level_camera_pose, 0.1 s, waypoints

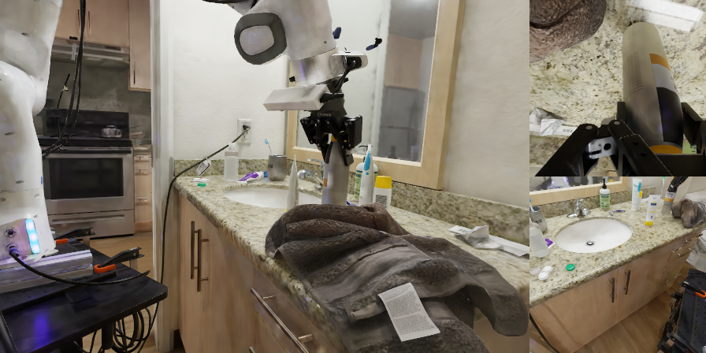R 154 57 670, 32 91 27, -61 -2 79, 52. Camera 224, 1 15 99, 100 -4 0
R539514418532591527439498579052

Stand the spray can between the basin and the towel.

R524511419533591526439500579012
